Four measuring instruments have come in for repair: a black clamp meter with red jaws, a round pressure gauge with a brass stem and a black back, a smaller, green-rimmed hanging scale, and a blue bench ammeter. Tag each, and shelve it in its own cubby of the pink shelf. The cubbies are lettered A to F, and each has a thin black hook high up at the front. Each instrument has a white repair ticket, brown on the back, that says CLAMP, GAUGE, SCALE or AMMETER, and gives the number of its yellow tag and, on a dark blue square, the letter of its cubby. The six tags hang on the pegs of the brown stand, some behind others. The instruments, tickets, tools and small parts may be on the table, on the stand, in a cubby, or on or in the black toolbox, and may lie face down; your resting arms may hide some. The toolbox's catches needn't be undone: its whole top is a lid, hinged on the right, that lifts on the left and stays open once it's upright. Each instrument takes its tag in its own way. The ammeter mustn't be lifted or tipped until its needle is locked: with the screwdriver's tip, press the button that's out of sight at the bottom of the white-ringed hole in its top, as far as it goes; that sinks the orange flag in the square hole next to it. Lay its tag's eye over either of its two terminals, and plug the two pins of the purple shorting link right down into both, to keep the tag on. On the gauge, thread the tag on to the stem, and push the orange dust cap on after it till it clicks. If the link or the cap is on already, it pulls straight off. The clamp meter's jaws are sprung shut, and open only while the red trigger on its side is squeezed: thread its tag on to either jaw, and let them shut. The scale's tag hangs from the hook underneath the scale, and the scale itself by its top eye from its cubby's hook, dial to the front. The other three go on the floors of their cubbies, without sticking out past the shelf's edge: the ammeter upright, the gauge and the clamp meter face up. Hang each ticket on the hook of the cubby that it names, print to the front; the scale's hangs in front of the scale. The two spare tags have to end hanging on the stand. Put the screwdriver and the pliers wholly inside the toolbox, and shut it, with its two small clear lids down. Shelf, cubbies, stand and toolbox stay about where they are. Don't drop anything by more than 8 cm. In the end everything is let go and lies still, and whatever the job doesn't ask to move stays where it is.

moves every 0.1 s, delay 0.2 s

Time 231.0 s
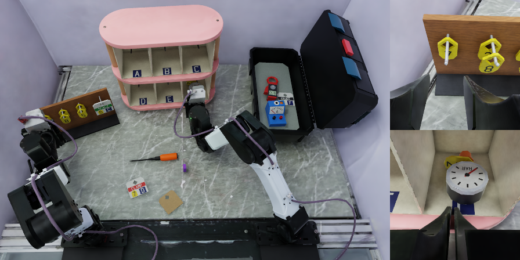C559 R503730424488509599599496512002 L378709376459520589591500541041

R506477484504503506500
R509476483504503506500
R507474488504503507500
R505471491505503507500
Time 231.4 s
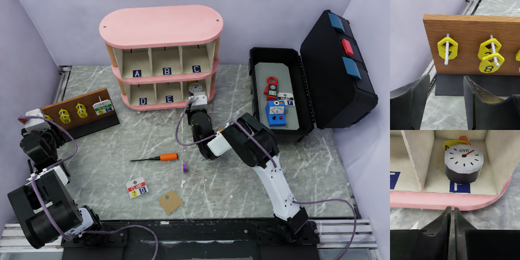C559 R505732418488512599599493513002 L378709376459520589591500541041

R504471493506503508500
R505474492505503507500
R505475492505502507500
R504475492505502507500
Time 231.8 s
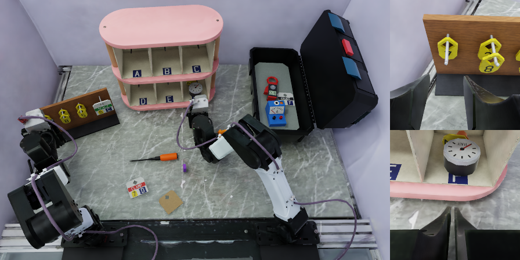C559 R505731414488512599599493513002 L378709376459520589591500541041

R504474493505502507500
R503474496505503507500
R502474498505503507500
R503475500505503507500
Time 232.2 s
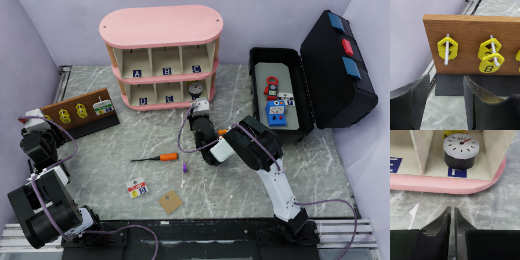C559 R506730412487513598599492514002 L378709376459520589591500541041

R503476501505503507500
R503477501505503507500
R503477501505503507500
R502478501505503507500
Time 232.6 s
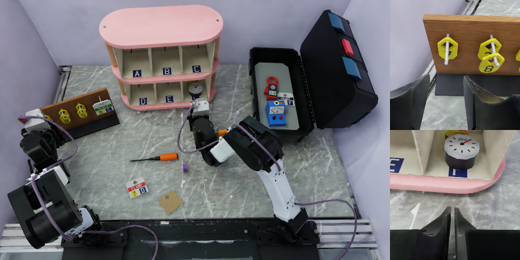C559 R506729412488511599599493513002 L378709376459520589591500541041

R501484501503502505500
R501494500501501503500
R500502499
R500506499
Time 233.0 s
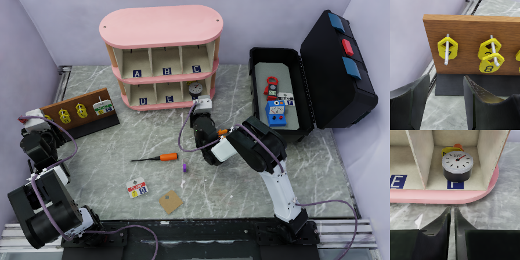C559 R506723412490506599599499510002 L378709376459520589591500541041

R500505499
R500505500
R500505500
R500505500
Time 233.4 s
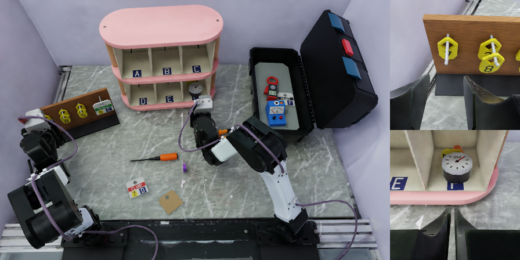C559 R506723412490507599599499510002 L378709376459520589591500541041

R500504500
R500504500
R500504500
R500504500
R500504500
R500504500
R500503500
R500503500
R499502500
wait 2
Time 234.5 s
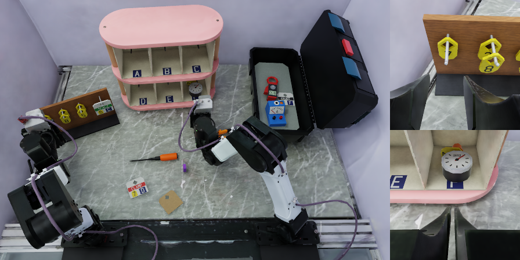C559 R506724412490507599599499510002 L378709376459520589591500541041

R506496497495499500540
R512490495490499501540
R526471494485500502540
R535446495484501504514
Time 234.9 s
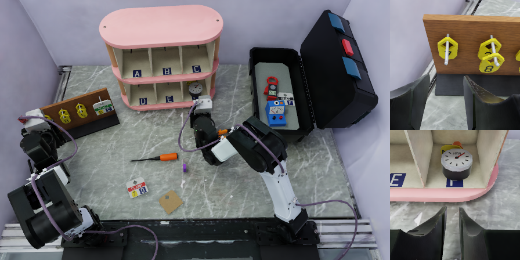C559 R507725410488514598599497512042 L378709376459520589591500541041

R552437501482504503509
R564445502478506501500
R570467505472506497500
R571479507469506496500
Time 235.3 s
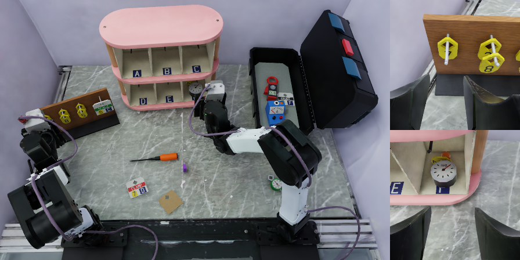C559 R520705411491523597600503509053 L378709376459520589591500541041

R573491509467505497500
R574497509466505498500
R575506512466506499500
R573514516467507500500
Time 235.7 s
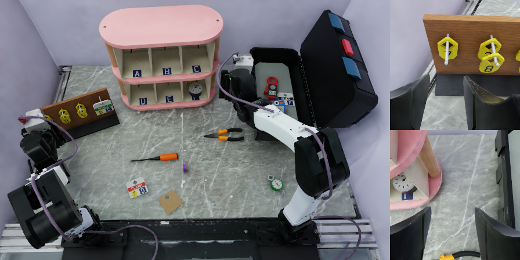C559 R547694418501549587600502498053 L378709376459520589591500541041

R569532522468506499500
R567542524469505499500
R561545528476504499500
R555543530483504499500
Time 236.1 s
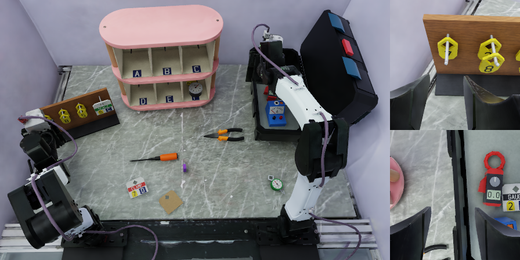C559 R569700429509570571599501486053 L378709376459520589591500541041

R542537524490502499500
R531530520494501499500
R517515512
R509501509
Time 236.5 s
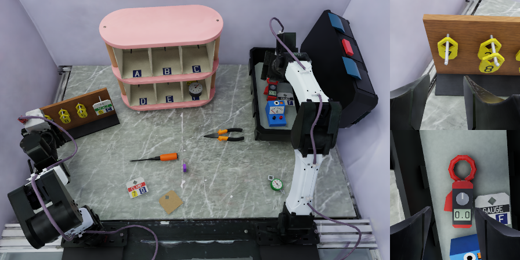C559 R582713436512579560598500482053 L378709376459520589591500541041

R505493507
R505491506
R505492506
R506493505
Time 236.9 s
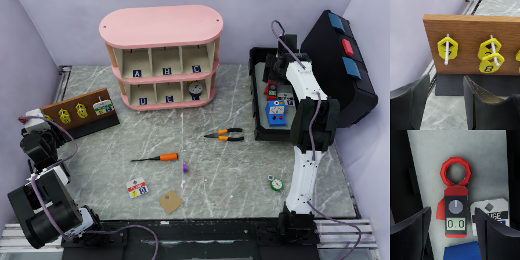C559 R583715437511580560598499482053 L378709376459520589591500541041

R505494505
R505498503
R504502500
R502504499
